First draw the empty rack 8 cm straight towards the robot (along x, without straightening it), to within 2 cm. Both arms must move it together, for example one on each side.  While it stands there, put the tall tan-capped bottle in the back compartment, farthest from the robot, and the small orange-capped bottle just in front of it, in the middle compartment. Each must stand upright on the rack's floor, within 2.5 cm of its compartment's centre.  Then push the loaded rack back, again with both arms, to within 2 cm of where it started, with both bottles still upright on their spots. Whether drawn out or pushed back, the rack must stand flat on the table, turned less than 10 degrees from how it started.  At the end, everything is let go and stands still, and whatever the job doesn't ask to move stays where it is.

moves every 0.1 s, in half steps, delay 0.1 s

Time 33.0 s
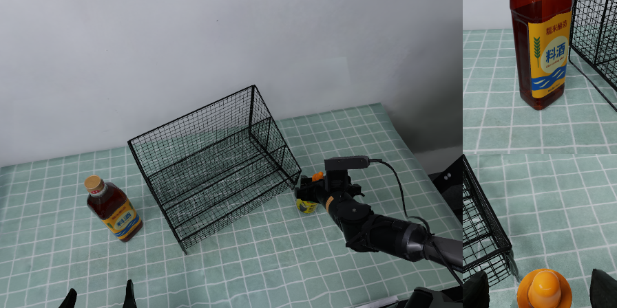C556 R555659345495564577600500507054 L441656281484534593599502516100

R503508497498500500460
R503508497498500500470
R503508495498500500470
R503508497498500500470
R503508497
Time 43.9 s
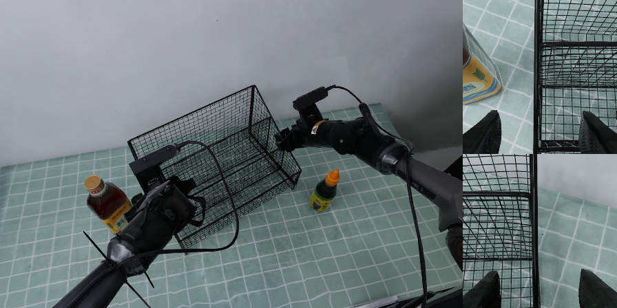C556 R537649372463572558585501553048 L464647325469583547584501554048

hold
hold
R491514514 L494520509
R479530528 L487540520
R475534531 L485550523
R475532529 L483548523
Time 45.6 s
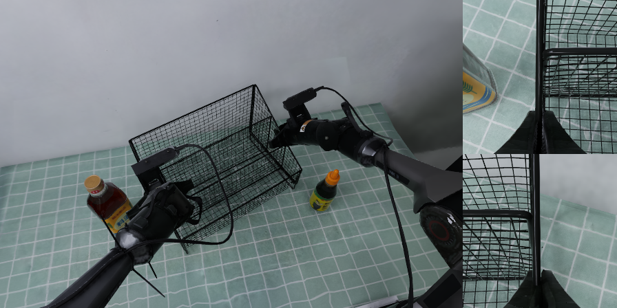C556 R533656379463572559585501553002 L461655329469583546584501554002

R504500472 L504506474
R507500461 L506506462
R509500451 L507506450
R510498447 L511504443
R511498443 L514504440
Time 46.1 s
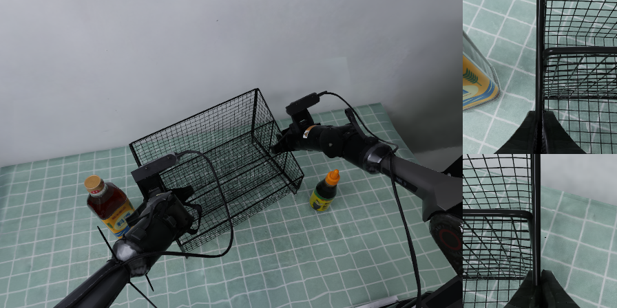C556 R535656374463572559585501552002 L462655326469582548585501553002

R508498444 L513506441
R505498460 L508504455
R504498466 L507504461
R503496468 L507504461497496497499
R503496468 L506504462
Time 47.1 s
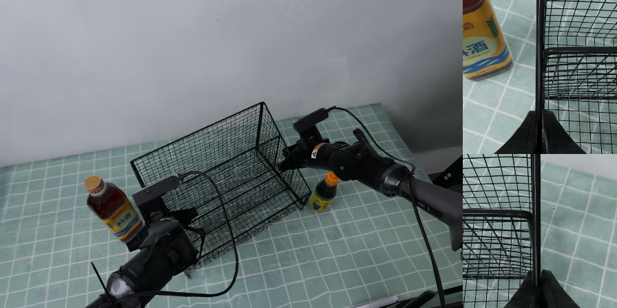C556 R538656362463573558585502552002 L464655314469582549585501553002

R501496478 L506504473497496497499
R500496484 L505504479
R498496489 L504504482
R498496491 L502504484
R498496491 L503504486
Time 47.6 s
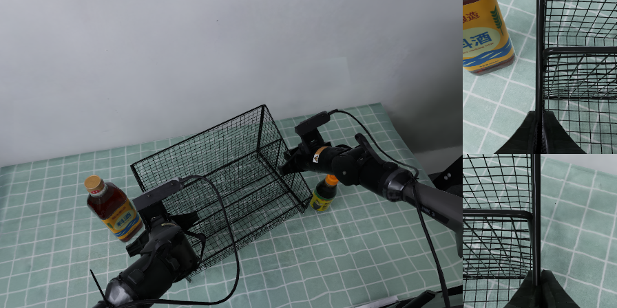C556 R538656360463573558585502552002 L465655312469582548585501553002

R497496493 L501502488
R497496495 L502502492
R497496497 L501502494
R496496499 L501502496
R498496502
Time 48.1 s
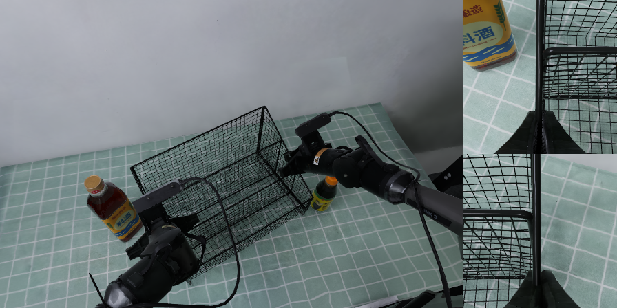C556 R538656359463573558585501552002 L465655311469582548585501553002

R498496502
R498496502
R498496502
R498496502
R500496502
R498496502
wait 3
R500498502502500500525 L500502500500498500525
R500498502502500500525 L500502500500498500525
R503500503500502500516 L499498504502502502516
R510508502 L494490509502508509500
R512510503 L494490509504508509500
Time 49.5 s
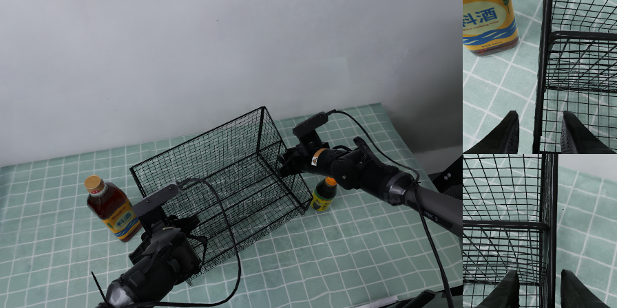C556 R536654359461571559584501554025 L466657309470584545582499557026

R510510500 L494492507503508507500
R508510500 L497494505503506505500
R518490482496500499523 L504476493503506505523
R528470465498498500523 L508458481505506503524
R548468462498498498520 L486448491513510507521
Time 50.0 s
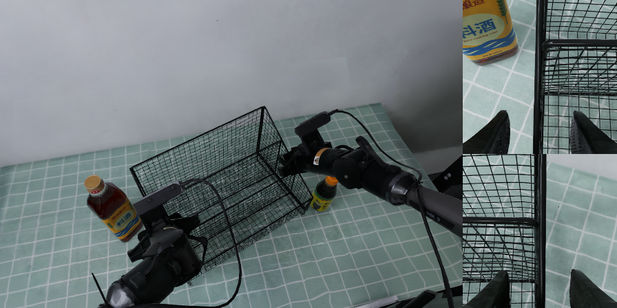C556 R539652357462571559585501553046 L466655309468582547585502553048

R561478465498500500510 L463442508523512509511
R570492471496502499507 L447444519526514512509
R574496474496502499500 L438450521526514512505
R570498471 L439448523526516510500
R569500468498502500500 L439446525528516511500
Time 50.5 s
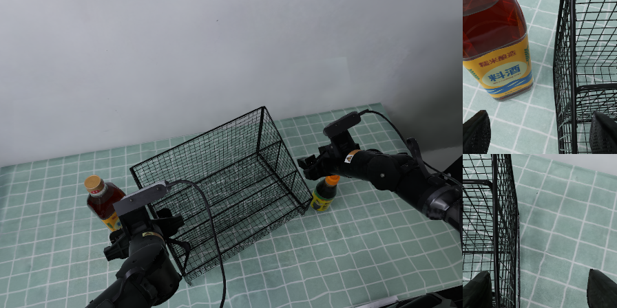C556 R552648353464571560586500551058 L457645310466573560588502547062

R560506462 L439444525532516511500
R548508460 L444446522533516509500
R537510463 L454450520529514509500
R518508473 L476466515520510504500
R512510476 L483472513516508504500
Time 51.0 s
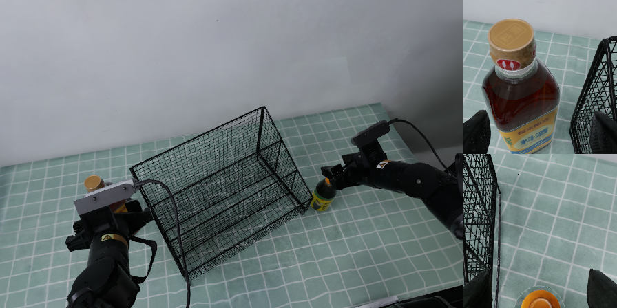C556 R564648347465571560586500550058 L444635314466557575592501540062

R510510476 L481474512514508503500
R510512476 L481472512514508501500
R507510477 L485474511514508501500
R504510480 L490478510512506501500
R502508482 L492480508512506501500
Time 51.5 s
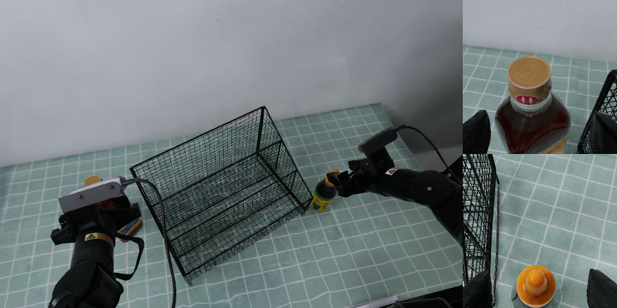C556 R566649343465571560586500550058 L439631317467550580593501537062

R502508482 L492480506510506500500
R502508482 L492480506510504500500
R504510482 L492480506510504500500
R501508488 L497484505508504500500
R498506491 L502488502507504497500
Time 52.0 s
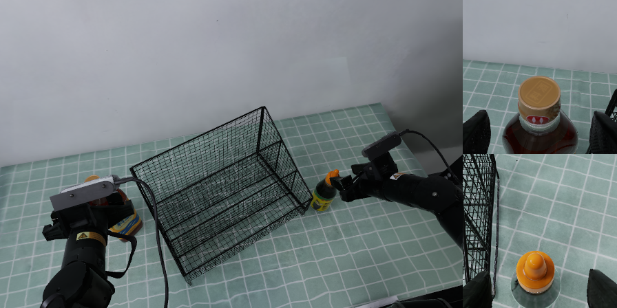C556 R568649341465571560586500551058 L437629318468545583594502535062

R495506493 L504492501505504497500
R495506493 L504494501505502497500
R495504493 L504494501
R497504495 L504492501
R499502496 L504494501
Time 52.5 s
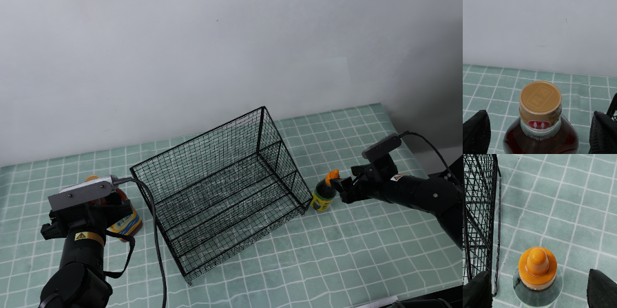C556 R568650340464571560586501551058 L437628318468544584594502534062

L502496500
hold
hold
hold
hold
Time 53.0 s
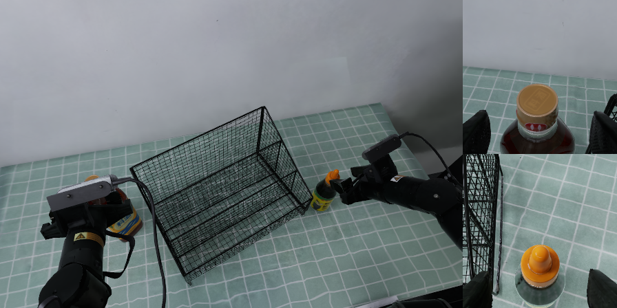C556 R568650340464572560586501551058 L437627318469543585594500534062

R496518509 L495512513
R490532516 L488520524
R491538523 L487528532
R494528519 L493524523
R494524517 L495522521
R494524517 L494520519
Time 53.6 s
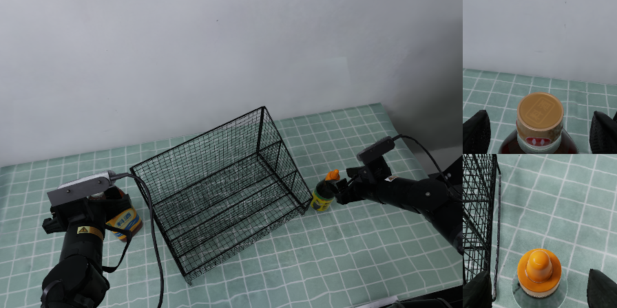C556 R566654342463571560586502551058 L435630322469543585594499534062

R495526515 L494520519
R495524515 L494520517
R495522513 L494520517
R495522513 L494520517
R495522511 L495518515
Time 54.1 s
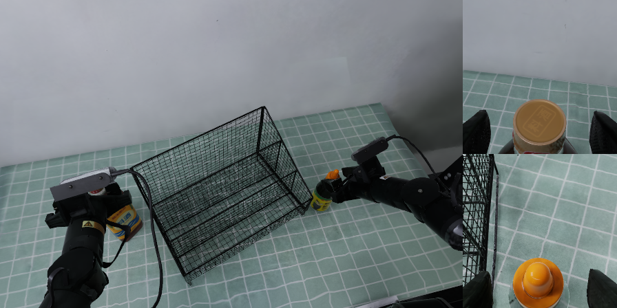C556 R565658345463571560586501551058 L434632325470542585594499534062

R496518509 L495516513
R496514507500500500460 L496512509496500501460
R499510504500500500460 L499510506496500501460
R499510504498500500460 L497506503498500502460
R500510502498500498470 L499506504498500502469
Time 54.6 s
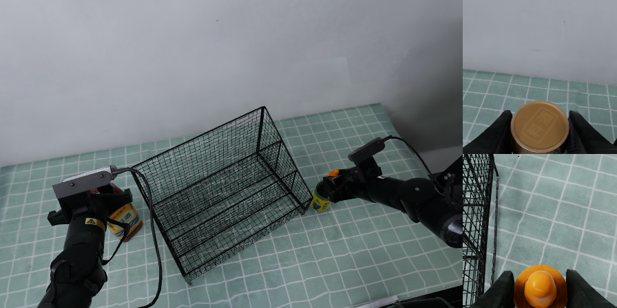C556 R564659346463570561586502551030 L434634327470543585594498534032

R500510502498500498470 L499506504498500502469
R502510502498500500470 L501506504498500502469
R502508502 L499504504
R502508500 L499504504
R500506498 L500504502
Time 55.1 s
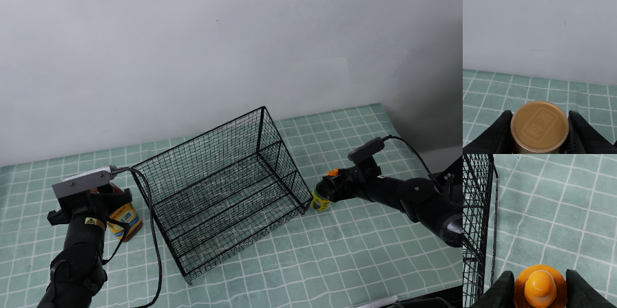C556 R564659346463570561586501551030 L434634327470543585594499534032

R500504498 L500504502
R500504498 L498504500
L498504500
L498504498
L498504500
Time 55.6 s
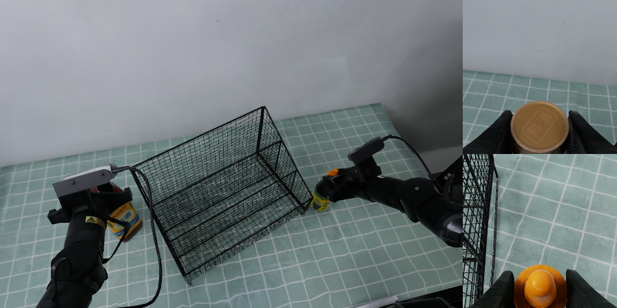C556 R564659346463570561586501551030 L434634328470543585594499534032

L498504500
L498504498
L498504498
L498504498
L498504498
R500472500 L498472500503500503490
R500440500502500500490 L498442500507500504490
R502404500503502503490 L498400500511500507490
R499364504509502504490 L498360500517500508490
R498332510515504505490 L498322502521502509490
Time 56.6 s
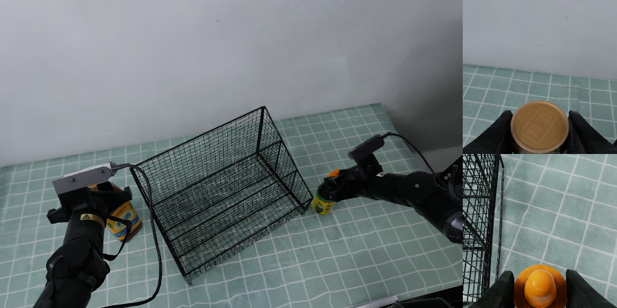C556 R564654344462574555584504554030 L433633327468548582593501536032

R503364515517506506490 L503330503525504506490
R504408511515508505490 L511354505530508505490
R502398509516506504490 L514340503533508501490
R500404508516506504490 L511354505532508503490
R498368510517504506490 L511320505530510505490
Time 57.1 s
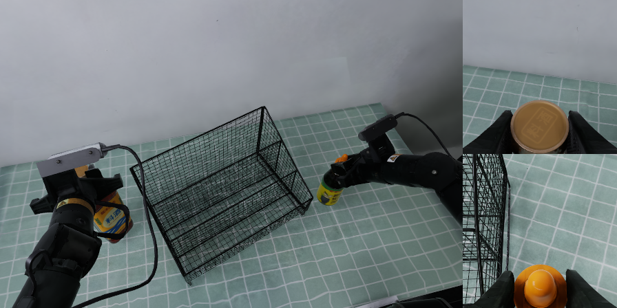C556 R565640345463575555585504553030 L432621327466551579592503538032

R498388510517504506490 L513338505532510503490
R496368507515504505490 L512314503530510505490
R499394506515506505490 L510340502532510505490
R501374504514506503490 L508318500526510504490
R499400504514506503490 L506340499528508504490
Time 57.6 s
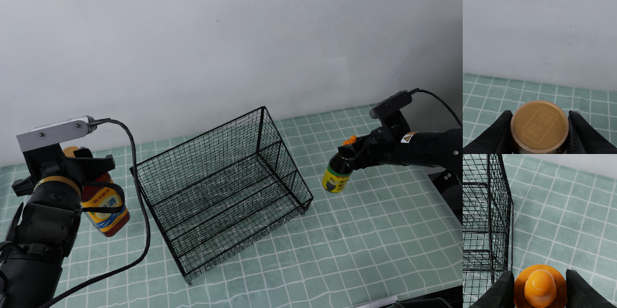C556 R564625346463574555585503553030 L433608328468554578593503537032

R499376504512504503490 L507318497526508504490
R497400503511504505490 L505340497530506505490
R496422501513504505490 L503362497532506505490
R496446499515504505490 L499384494536506506490
R498454502513504505490 L499396496536504506490
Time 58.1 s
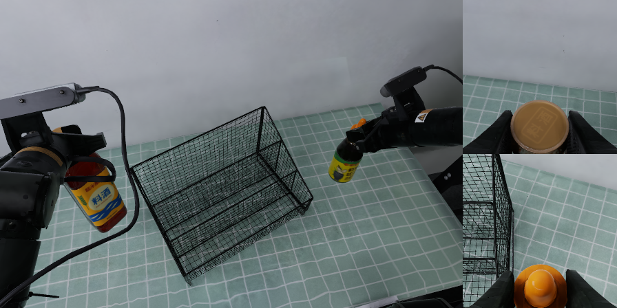C556 R565615346464575555585503553030 L434598328470558576594503535032

R497454503515504505490 L499396496538504506490
R495454503515504505490 L499392494538504506490
R497458503515504505490 L499398496536504506490
R498464502513502505490 L501416496531504507490
R500474500510502502490 L500446500521504505490
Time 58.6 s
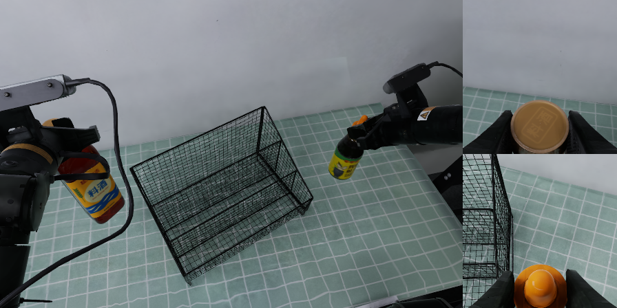C556 R565612347464573557586502551030 L434590328470551581594500535032

R498486500 L501478504510502502490
R498494500 L503496505
L503504503
L503504503
L502504502
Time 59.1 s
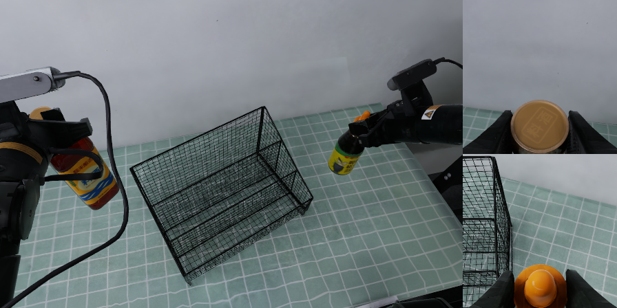C556 R565610347463571560586501551030 L433585328470545584594500534032

L502502502
L500502502
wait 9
R489500504500498500490 L509482479500504500490
R478496505 L518464457500506500490
R480496506500496500490 L518464455
R475500511498494502490 L530456447502512500490
R468504513496492499490 L539452443502518500490
R462506514496490499490 L557454449500526502490
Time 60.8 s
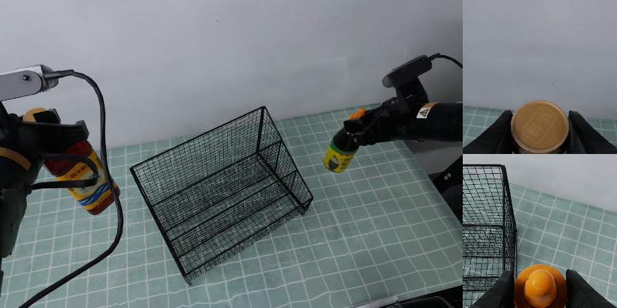C556 R560608347461570560584501554030 L437577321474545586596500529032

R460504512496490499490 L570458454500530500490
R460504512496490499490 L580466473500532500490
R460504512496488499490 L584474490500534500490
R460506512496488499490 L584484511498530500490
R460506512496488499490 L584494527498526502490
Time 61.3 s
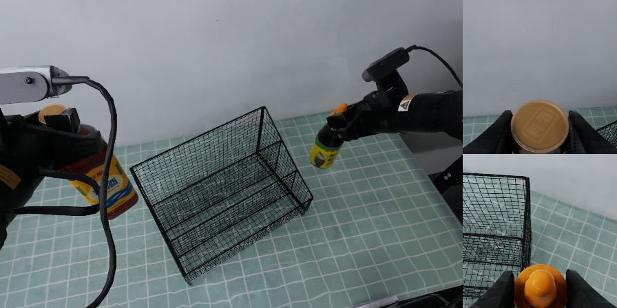C556 R552606348457570557580501560030 L451569315491543590600499510032

R459508509496490499490 L581506543496522501490
R459508509496490499490 L576512552496516501490
R459506509496490499490 L569514557498510502490
R459506511496490499490 L565514558500506500490
R459506509497490497490 L558516560
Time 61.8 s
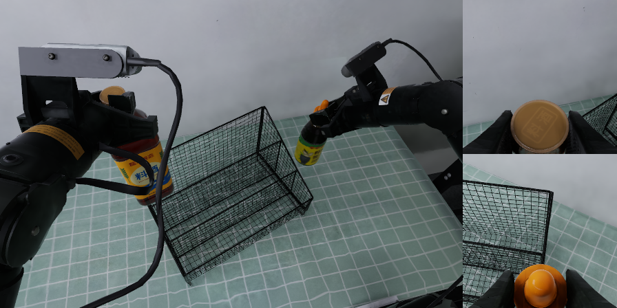C556 R543605350452570553575501567030 L469571325504546589600500495032

R459508509497490497490 L555514564
R474510506497494497490 L537508543
R476510505497494497490 L530508540
R478510505497494497490 L525510536504498501490
R476510505497494497490 L522510538
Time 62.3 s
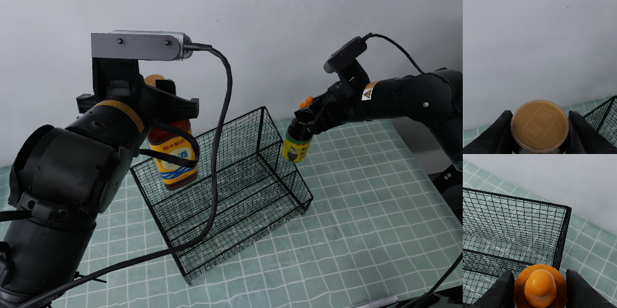C556 R537605351449570551571501570030 L477574334505547588600500495032

R483512504495494497490 L517504526
R487512503495496497490 L514504522504498501490
R487512503495496497490 L511502517
R487512501496496499490 L507502516
R487512501 L507502516
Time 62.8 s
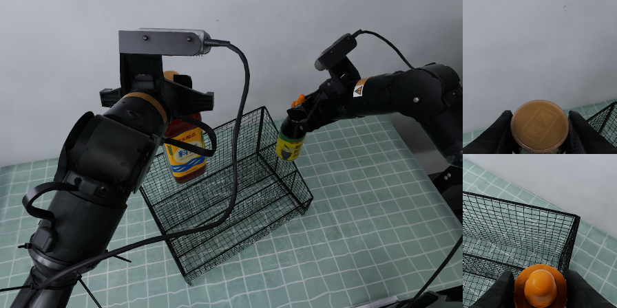C556 R533604351448570549569501572030 L481578341503547588600500496032

R489512502 L505500513504498501490
R487512503497496497490 L505502513
R489510504 L505502513
R489510504 L504500511
R493510503 L503496507
